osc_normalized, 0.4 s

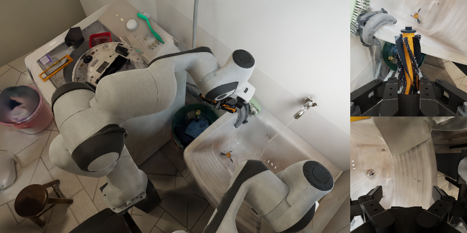R 327 -205 494, -2 -1 -100, -100 -3 2, 85. L 486 164 500, 8 11 -99, -95 -30 -11, 25. Camera 28 -81 1300, 30 35 -89, 76 -65 0

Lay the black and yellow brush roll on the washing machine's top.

[0.000, 0.000, 0.000, 0.000, 0.000, 0.000, -1.00, -0.180, 0.655, 0.172, -0.061, 0.011, 0.217, 1.00]
